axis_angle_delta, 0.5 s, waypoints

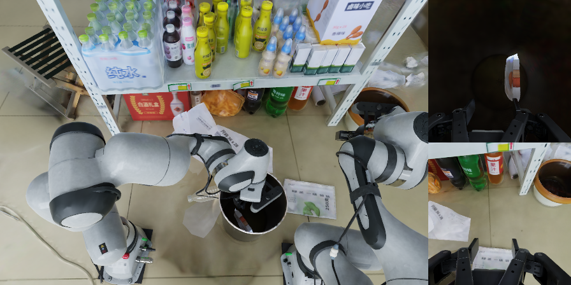R 348 -422 399, 49 -1 -87, 0 -100 1, 58. L 165 -112 177, -11 -8 -99, -64 77 1, 66. Camera -173 11 1138, 52 3 -85, 9 -100 2

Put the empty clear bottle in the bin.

right position: 0.1 1.5 -0.1; rotation: 0.00 0.04 1.00 2.8; gripper: 5.8
left position: 0.8 0.7 13.8; rotation: -0.58 0.18 0.80 2.0; gripper: 6.6
